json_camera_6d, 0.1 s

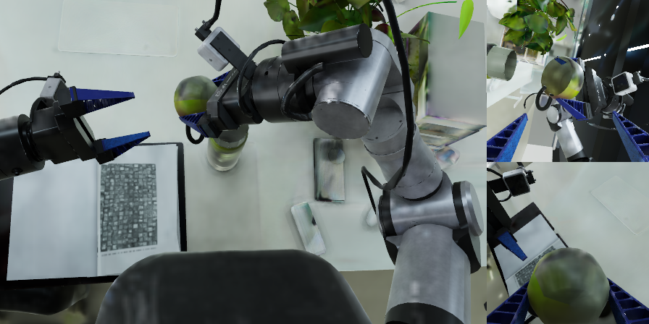R -77 -101 643, -77 -6 64, 45 -75 48, 80. L -168 -72 611, 94 -30 16, -1 -48 -88, 102. Camera 933, 12 -25 -96
{"right": {"position": [-0.077, -0.101, 0.643], "rotation": [-0.451, -0.655, -0.606, 0.453, -0.753, 0.477], "gripper": 0.080}, "left": {"position": [-0.168, -0.072, 0.611], "rotation": [-0.343, -0.823, 0.454, -0.007, -0.481, -0.877], "gripper": 0.102}}

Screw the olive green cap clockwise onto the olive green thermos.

{"right": {"position": [-0.058, -0.095, 0.664], "rotation": [-0.598, -0.667, -0.445, 0.508, -0.744, 0.433], "gripper": 0.039}, "left": {"position": [-0.148, -0.052, 0.606], "rotation": [-0.438, -0.723, 0.535, 0.024, -0.604, -0.797], "gripper": 0.103}}
